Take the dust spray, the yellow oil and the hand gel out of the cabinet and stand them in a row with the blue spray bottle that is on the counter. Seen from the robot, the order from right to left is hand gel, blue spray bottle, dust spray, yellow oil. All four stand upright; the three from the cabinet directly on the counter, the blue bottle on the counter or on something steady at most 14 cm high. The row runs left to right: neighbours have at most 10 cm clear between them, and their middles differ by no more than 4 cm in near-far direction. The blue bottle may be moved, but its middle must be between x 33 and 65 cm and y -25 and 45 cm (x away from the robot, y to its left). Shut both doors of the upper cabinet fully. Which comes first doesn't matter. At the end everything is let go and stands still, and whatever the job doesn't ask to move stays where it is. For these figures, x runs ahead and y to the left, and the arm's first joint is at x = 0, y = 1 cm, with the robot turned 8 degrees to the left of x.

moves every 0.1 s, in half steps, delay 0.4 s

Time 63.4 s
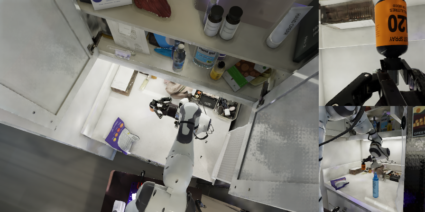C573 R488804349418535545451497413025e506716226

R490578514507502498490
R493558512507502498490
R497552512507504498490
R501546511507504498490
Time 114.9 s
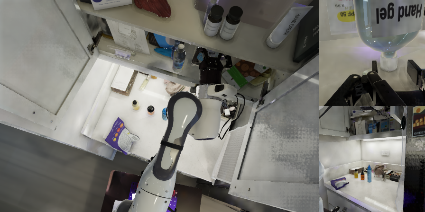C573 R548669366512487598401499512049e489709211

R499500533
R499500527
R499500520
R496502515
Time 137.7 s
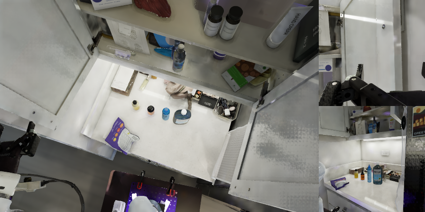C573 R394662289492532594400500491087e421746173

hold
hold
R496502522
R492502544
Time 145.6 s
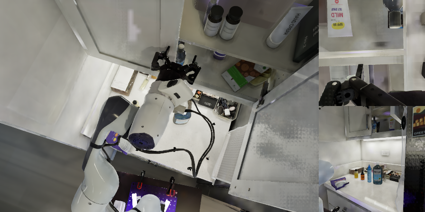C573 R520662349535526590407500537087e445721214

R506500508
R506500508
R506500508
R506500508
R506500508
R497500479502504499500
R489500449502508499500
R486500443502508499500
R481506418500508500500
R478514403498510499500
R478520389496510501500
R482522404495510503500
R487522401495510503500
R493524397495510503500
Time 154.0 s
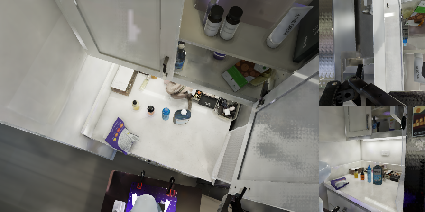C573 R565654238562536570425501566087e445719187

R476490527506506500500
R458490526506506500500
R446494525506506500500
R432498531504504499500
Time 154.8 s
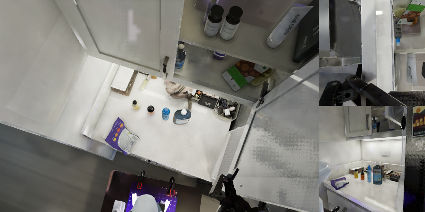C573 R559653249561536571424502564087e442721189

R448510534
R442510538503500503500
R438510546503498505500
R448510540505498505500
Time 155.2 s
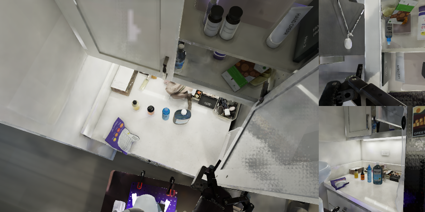C573 R548653255559535573422502562087e437725189

R446510546505498505500
R442510553503496503500
R453508545
R449508552503498503500
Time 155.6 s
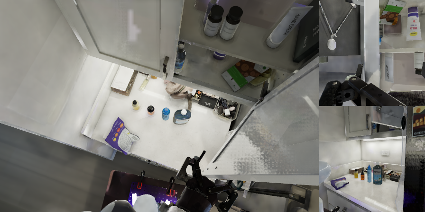C573 R539653261557535575420502560087e433727190

R447508560505496505500
R455506552505498505500
R455506558505496503500
R454504564505496503500
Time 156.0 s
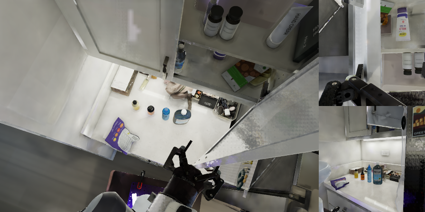C573 R531654269554534576418503557087e431729190

R464500557505498503500
R464498563506498502500
R464494571506496502500
R471490563506498500500
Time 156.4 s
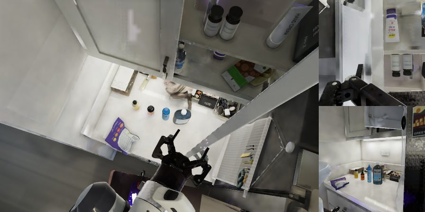C573 R523656278551535579415502553087e429731191

R471488569506496502500
R471486577508496502500
R478484567508498502500
R482484576508496502500
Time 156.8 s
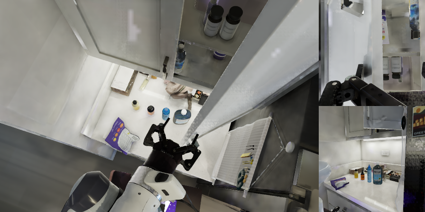C573 R517658287547536580413502550087e428732193

R484482585508496502500
R490480574508496502500
R493480581506496502500
R495480588506496502500
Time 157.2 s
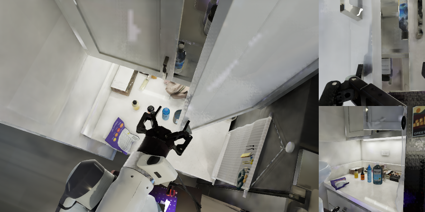C573 R511659297544536582412502547087e428732194

R498478578506496502500
R502478585508496502500
R503478590508494502500
R503476580508496502500
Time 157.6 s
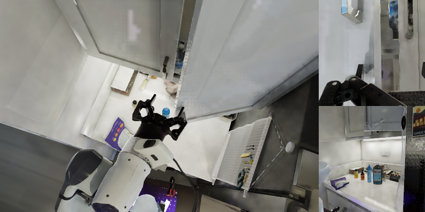C573 R508660308540535584410502543087e430730196

R508478587508496502500
R509476591508494502500
R509476581508496502500
R512476586508494502500
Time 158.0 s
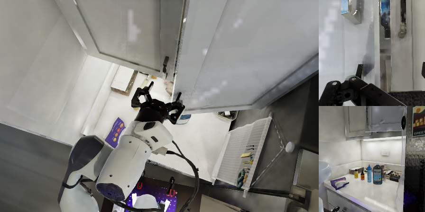C573 R506661319537535586408502539087e433728200

R514474589508492502500
R512474578508494502500
R513474574506494502500
R513472566506494502500
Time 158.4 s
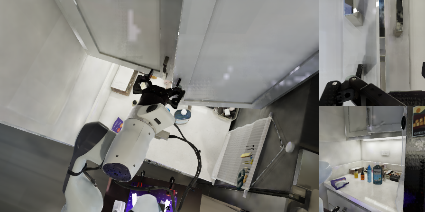C573 R507661330534535587407502535087e437725204

R513472559508494502500
R513472553508494500500
R508472539508496500500
R508474533506496500500
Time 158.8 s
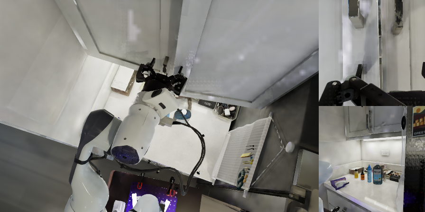C573 R508662340531535588405501532087e442722209

R506474531506496500500
R506476531506496500500
R508478531506496500500
R507478527507496498500
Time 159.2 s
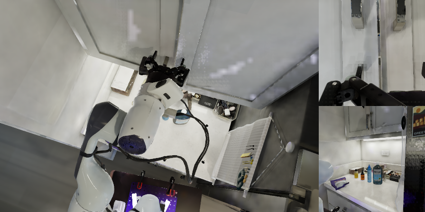C573 R509662345528535589405500530087e446720212

R508476525507498498500
R508476525507498498500
R507476520505500497500
R508478517
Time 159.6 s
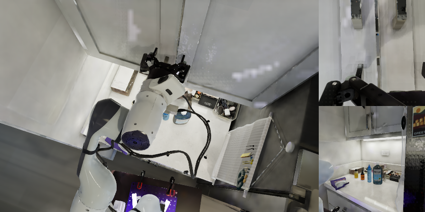C573 R510662348527535590404500528087e448720213

R507478514
R505478512
R504480509
R504480509
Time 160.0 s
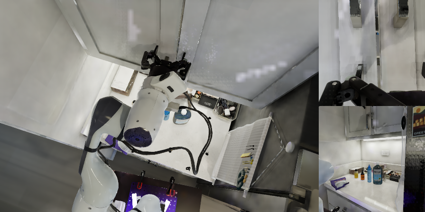C573 R510662350526535590404500528087e449719214

R504482509
R504488509
R506490510
R506492510
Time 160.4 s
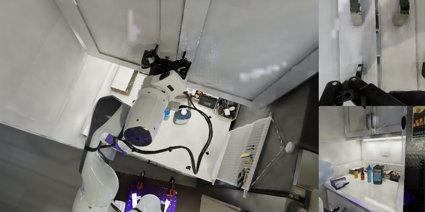C573 R510660350526534590404500528087e449719215

R506492510
R506492510
R506492508
R506494510
R506494510
R506494508
R506494508
R506494508
R495496480
R486498453
R483500448
R475508425
R471518416
R471524409
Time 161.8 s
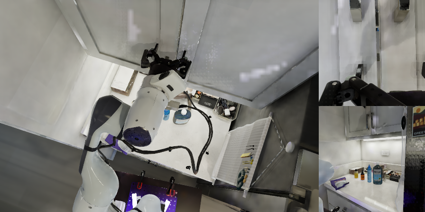C573 R510659350527533591404500528087e449719213

R472526412
R479526432
R483526440
R486524444
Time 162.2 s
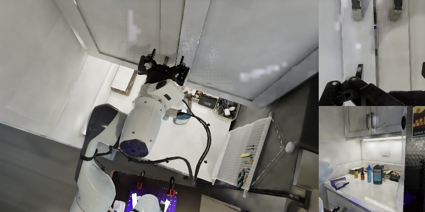C573 R507657342526531591404500527087e446720208

R486522444
R485520446
R485518448
R486518451
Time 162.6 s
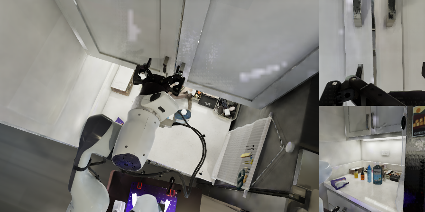C573 R505659335527531591404501528087e441722204

R486518453
R487518455
R487518457
R489516462
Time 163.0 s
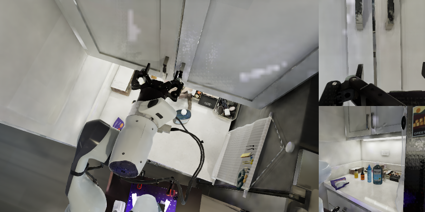C573 R504659332528531591404501529087e439723202

R490516466
R491514471
R493514471
R493512473
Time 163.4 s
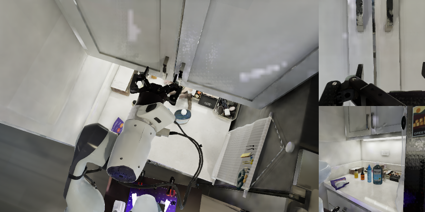C573 R503660329528532591404501529087e437724200

R493512473
R492510475
R494508484
R496506491
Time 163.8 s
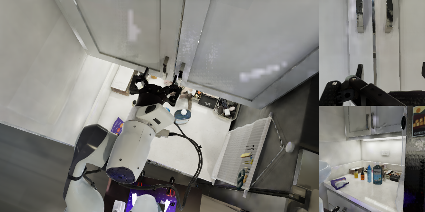C573 R503660329528532591404501529087e437725199

R501504498
hold
R503498503
R503496503
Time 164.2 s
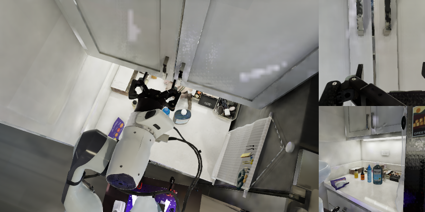C573 R501661325527532591404500528087e435725198

R501496502
R501496502
R501496502
R501496502
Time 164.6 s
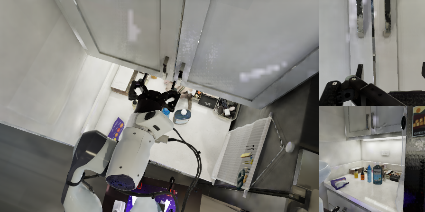C573 R502662325527532591404500528087e435726197

R501496502
R501496502
R501496502
R501496502
R501496502
R501496502
R501496502
R501498502
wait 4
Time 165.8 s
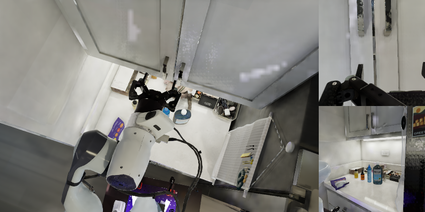C573 R502661325527532591404500528087e435726198

done
